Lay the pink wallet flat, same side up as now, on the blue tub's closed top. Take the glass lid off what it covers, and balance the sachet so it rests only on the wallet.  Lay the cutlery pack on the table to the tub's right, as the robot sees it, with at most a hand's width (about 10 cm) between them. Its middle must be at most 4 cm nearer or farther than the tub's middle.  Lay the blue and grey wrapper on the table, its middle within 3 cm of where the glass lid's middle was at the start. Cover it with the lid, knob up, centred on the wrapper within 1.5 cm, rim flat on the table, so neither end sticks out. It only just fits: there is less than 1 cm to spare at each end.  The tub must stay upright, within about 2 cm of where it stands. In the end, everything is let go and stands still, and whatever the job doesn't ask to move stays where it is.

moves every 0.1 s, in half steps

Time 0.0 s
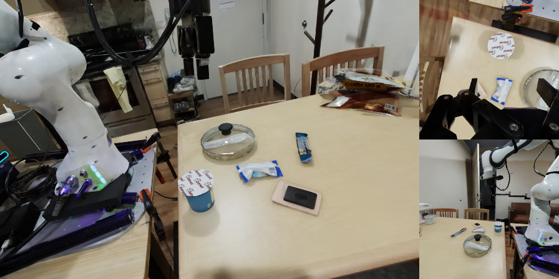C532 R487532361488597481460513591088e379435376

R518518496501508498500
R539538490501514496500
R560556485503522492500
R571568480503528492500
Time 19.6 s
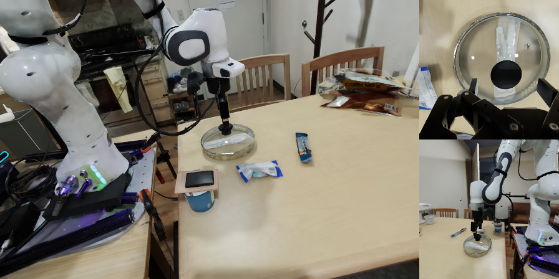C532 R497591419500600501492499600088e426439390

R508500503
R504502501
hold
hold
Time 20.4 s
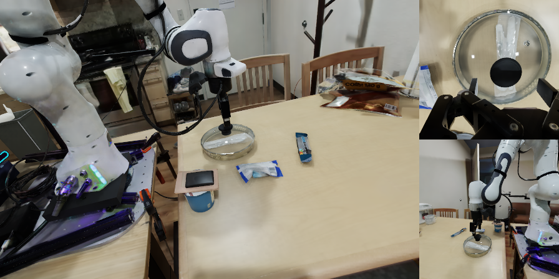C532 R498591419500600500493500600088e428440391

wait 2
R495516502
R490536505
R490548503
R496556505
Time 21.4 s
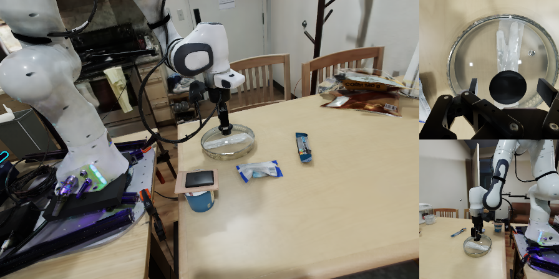C532 R496600419498600499492501600088e434443392

R509506503502500494472
R510504501502500494472
R508504501502500494475
R508504501502500494485
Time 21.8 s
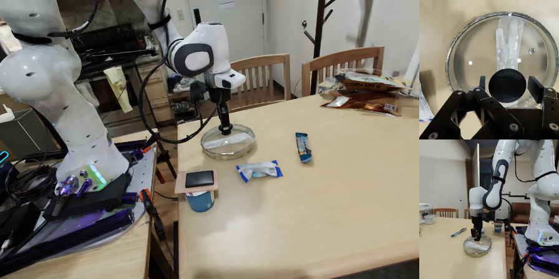C532 R497600419499600500492500600063e435443392

R504504499501500496494
hold
hold
hold
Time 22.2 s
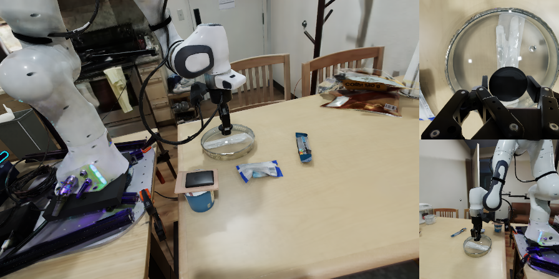C532 R497601420500600500492500600060e435443393

R496498501
R496498499
hold
hold
R498498499500500500460
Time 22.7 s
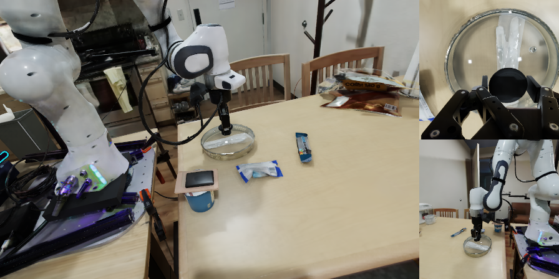C532 R497601419500600500492500600058e435443393

R498496499500500500460
R500496500500500500460
R500496500500500500460
R500496500500500500460
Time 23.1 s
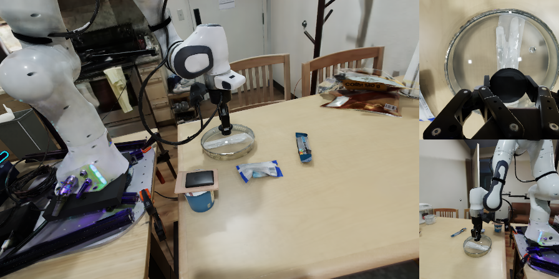C532 R497601419500600500492500600055e435443393

R500496500500500500460
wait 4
R500468500
R500438500
R500412500
R499392502
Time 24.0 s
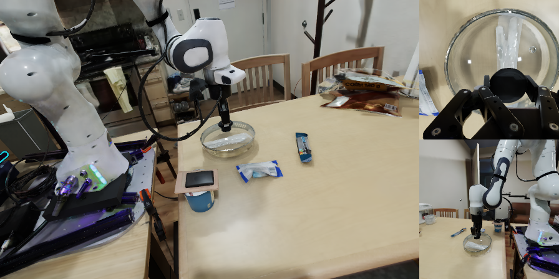C532 R498595419500600499493501600055e431441392

R495412502
R493440502
R492470499
R492488499
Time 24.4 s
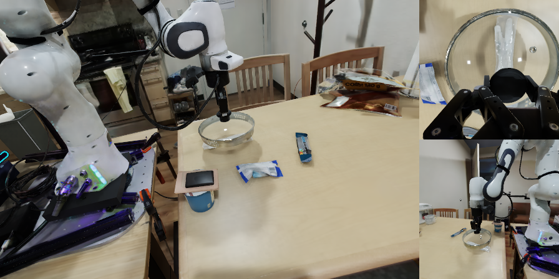C532 R497587419501600499493501600055e422437390

R495494502
R499494504
R503492503
R506492502
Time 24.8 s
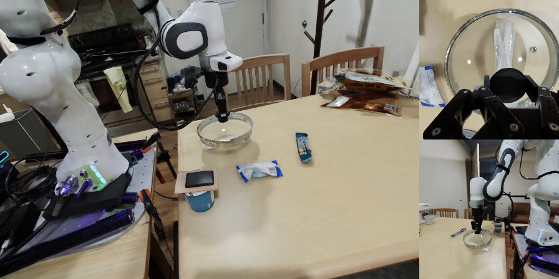C532 R496587419500600500492500600055e422437389

R506494502
R506496502
R506498502
R504500501
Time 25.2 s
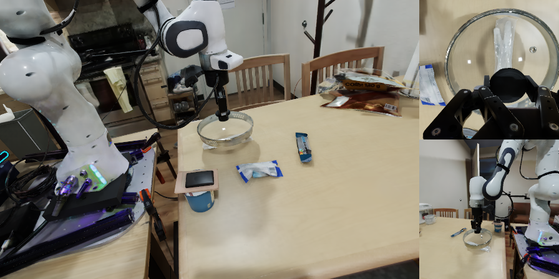C532 R497586419500600500492500600055e421437389

hold
hold
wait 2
R523502514
R544502530
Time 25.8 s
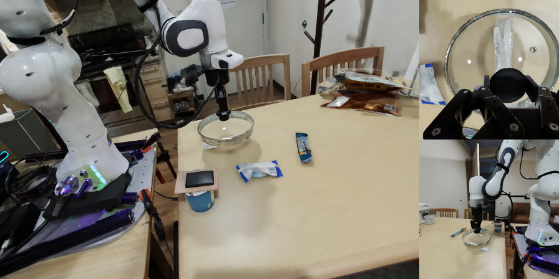C532 R498585420500600500492500600055e422437389

R569502545
R582508556500498500490
R589514561
R591518561
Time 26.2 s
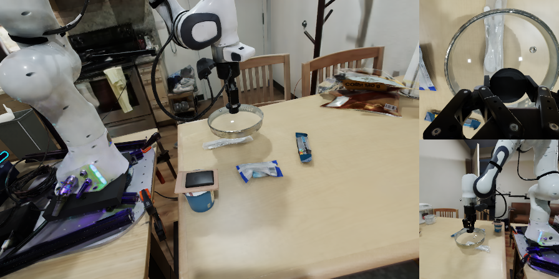C532 R508583427501600502491498600055e428440391

R591520561
R591520560496500501490
R568520543
R570520542494500500490
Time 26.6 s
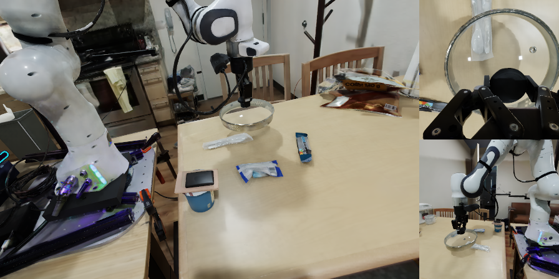C532 R519583435500600503489497599055e436444394

R573520540494500500490
R583518546494500500490
R568518536494502500490
R571526540492502499490
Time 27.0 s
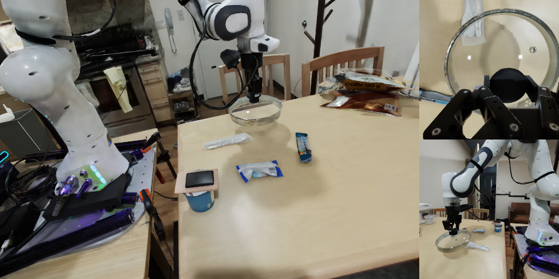C532 R528583441499600503488496599055e443449397

R575532541492502499490
R585536547492502497490
R587548547492502497490
R583558542492502497490
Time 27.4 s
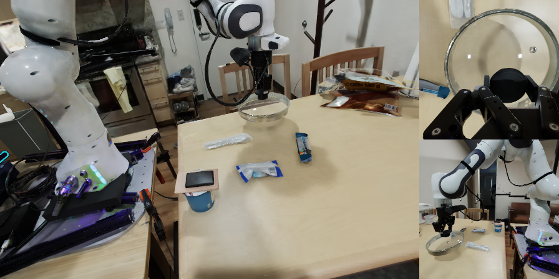C532 R538585448499600504487496599055e449455400

R573564534492502499490
R563564526490502499490
R546550514491502497490
R533548507491502497490
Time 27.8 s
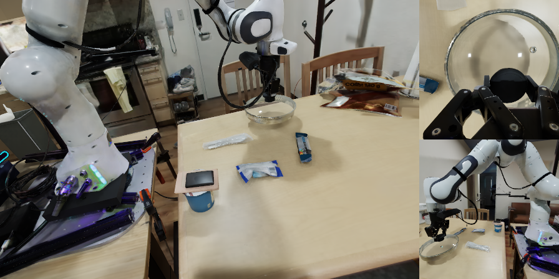C532 R545591453498600504487496599055e456463403

R523544502491502497490
R518544498491502497490
R516542497491502497490
R514538496491502497490
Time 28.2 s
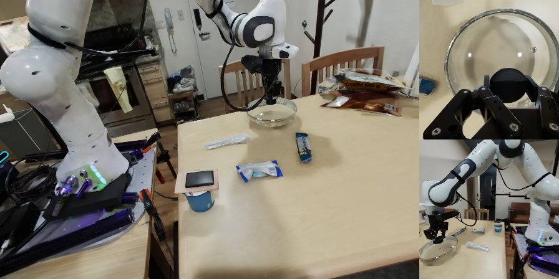C532 R546594453498600504487496599055e458466404

R512538496491502495490
R512538496491502495490
R512538496491502495490
R512536496492502493490
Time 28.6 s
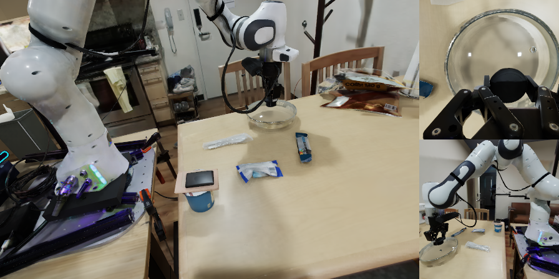C532 R546597453497600504487496599055e459467404

R514532496492502493490
R514528496492504493490
R514524496492504493490
R514522496492504493490
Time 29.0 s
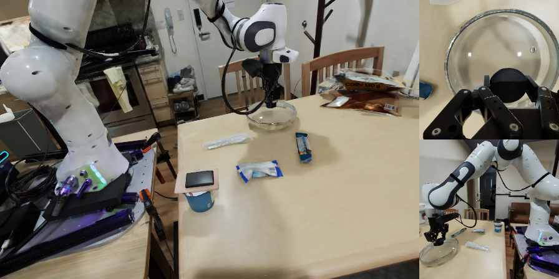C532 R546598453497600503487496599055e460468404

R514522496492502493524
R514522496492502493524
R511520500494502494524
R506518500497502497517
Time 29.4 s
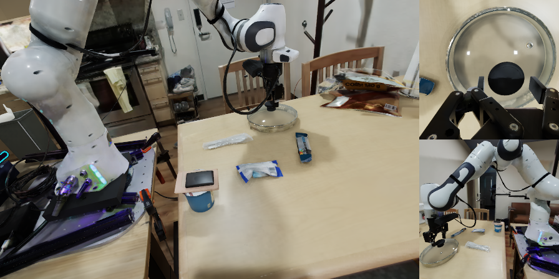C532 R548598453500600501487499599074e460468405

R499518497498502499508
R498516495
R498510495
R499504497
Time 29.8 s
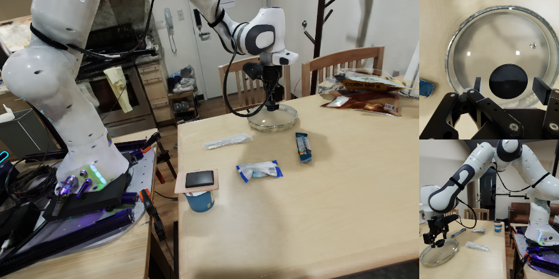C532 R548601453500600500488500599078e460470406

hold
hold
hold
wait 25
R497472497
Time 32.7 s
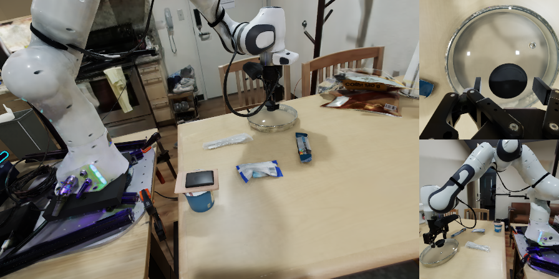C532 R548600453500600500488500599078e460469406

R497442497
R487420464500498500510
R475410432500498500510
R465440407500498500508
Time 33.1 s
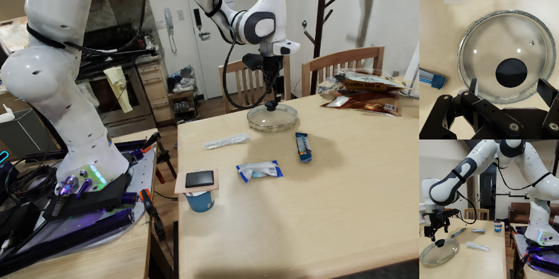C532 R547590448500600499488501599088e457463403

R457472398
R454500401
R464510432
R471516439505496498500
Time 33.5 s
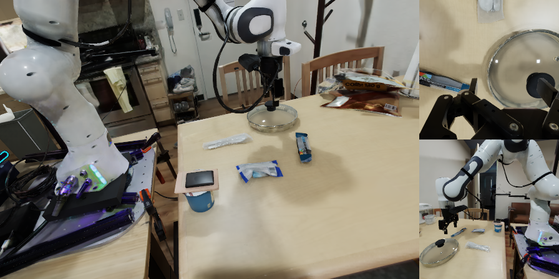C532 R541588433498600498488502599088e452456396

R474514436506496496500
R475514426506496496500
R481508438506498496500
R480508436506500496500
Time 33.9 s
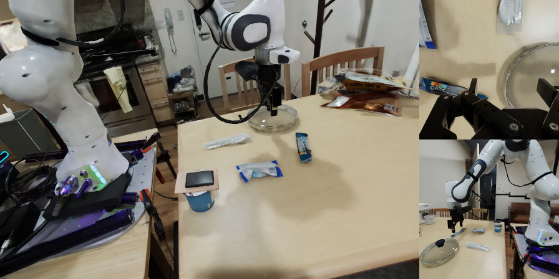C532 R537591422498600498487502599088e450454393

R481508434506500496500
R478510424504498495500
R485508440505498493500
R485508435505498493500
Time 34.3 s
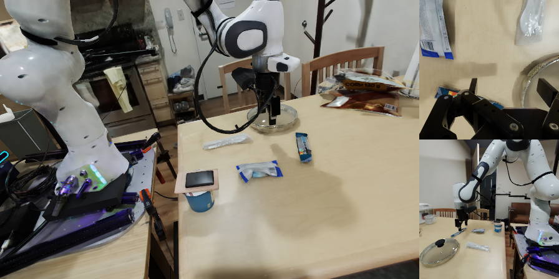C532 R533593411498600498486502599088e448451389

R483508433505498493500
R481510421504498495500
R486506436504500495500
R487506434504500495500
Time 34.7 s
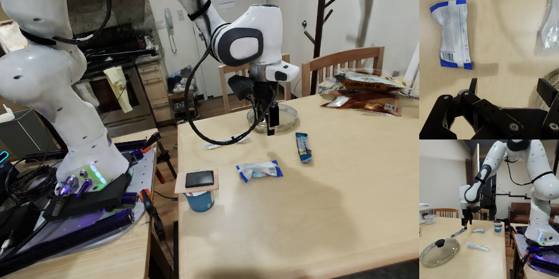C532 R529595400497600498486502599088e446450385

R486506431505498493500
R482508424505498493500
R488506437505498493500
R487510434505500493500
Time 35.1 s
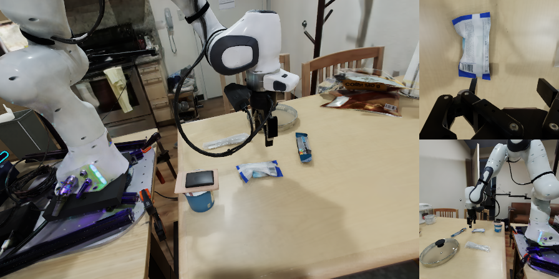C532 R525597389497600499485501599088e445449382

R490512437505500493500
R490512437502498494500
R493512442502498494500
R498508457502498494500
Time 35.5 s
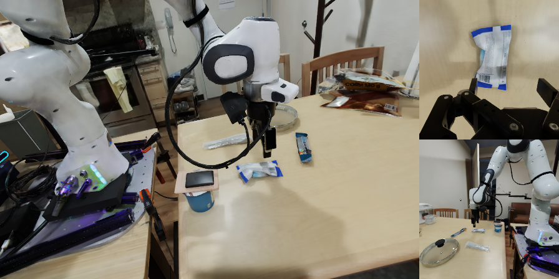C532 R522599379497600499485500599088e445448379

R504512470503500492500
R509516480503500492500
R510520484503500492500
R513522486502500494500
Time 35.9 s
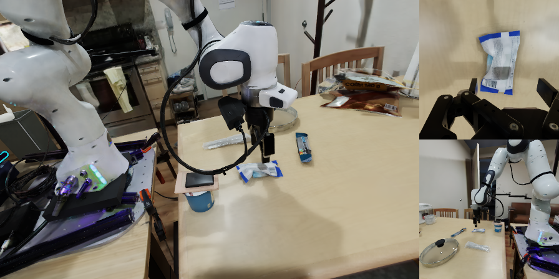C532 R520601376497600499485500599088e445449377

R515524486502500494500
R517526487502500494500
R518528485502500494500
R518528485502500494500
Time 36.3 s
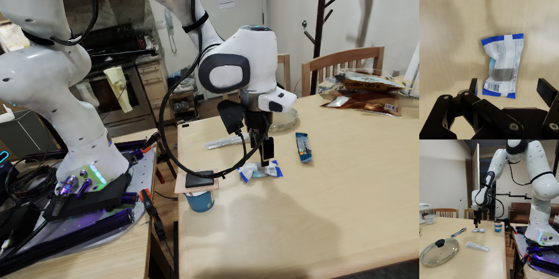C532 R519603375497600499485500599088e446449377

R519522488502500494500
R520518490503500492500
R522512493503500492500
R521510495502500494500
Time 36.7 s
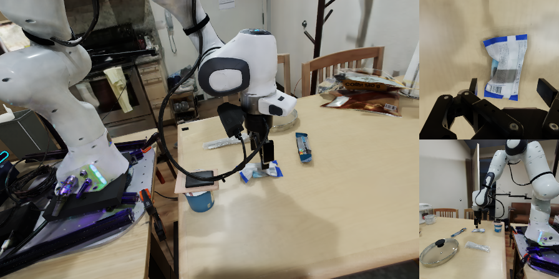C532 R519604374497600500485500599088e447450376

R520510497502500494500
R520510497502500494500
R518510498
R514508496
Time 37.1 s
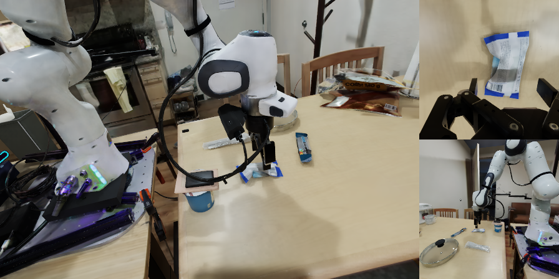C532 R520605374499600500485499599088e448451376

R511506498
R509502499
R506500500
hold
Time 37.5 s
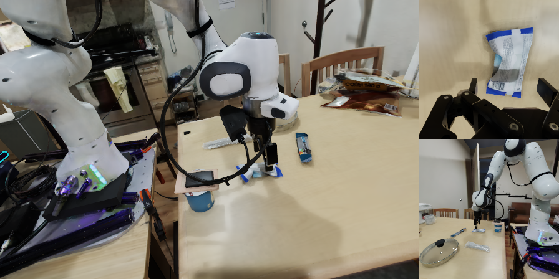C532 R522605373500600501485499599088e448451376

hold
hold
hold
hold
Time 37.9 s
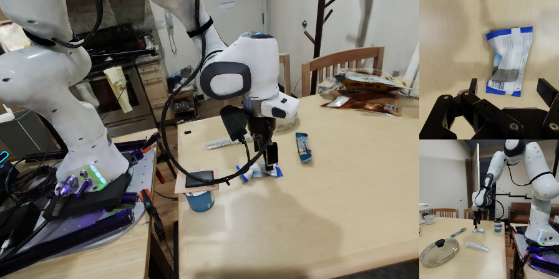C532 R522605374500600500485500599088e449452376

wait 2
R495520502502500501500
R494542504506500502500
R496552505
R501554504
R505546504
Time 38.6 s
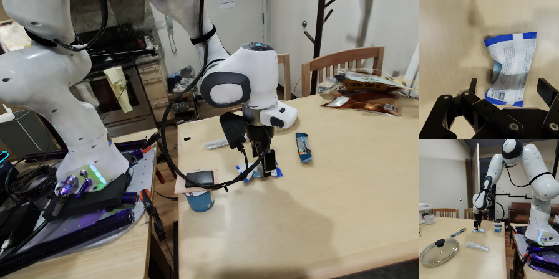C532 R520612374498600502485498599088e452455376

R508536503
R509526503
R510518501
R510512501
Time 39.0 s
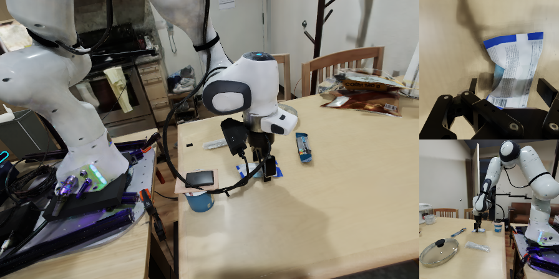C532 R520616374498600502485498599088e455457376

R508508503
R508504503
R506502502
R506502502
R506502502
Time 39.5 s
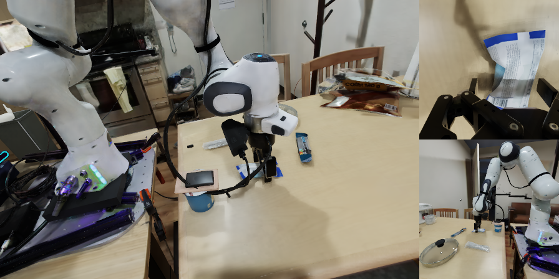C532 R521616374499600502485498599088e456458375

R504502501501500498460
R502502501501500498460
R501500503501498498460
R499500502500498500460
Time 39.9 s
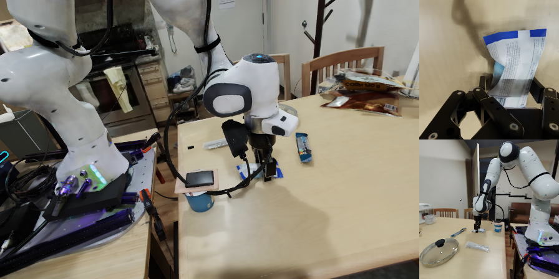C532 R522616374500600503485497599066e456458375

R497500501500500500460
R497500501500500500460
R497500501500500500460
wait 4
R496470499
R496440499
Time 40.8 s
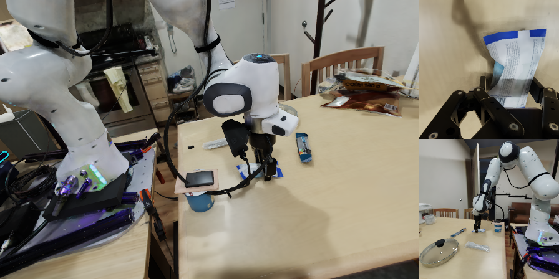C532 R522616374500600503485497599065e455457375

R496410499
R492386499
R485404499
R481430500
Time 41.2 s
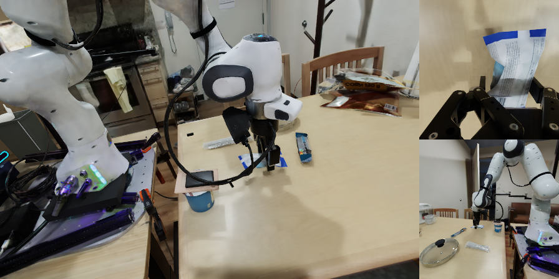C532 R524605374502600503484498599065e450452375

R477460500
R477480500
R481488500
R483486500
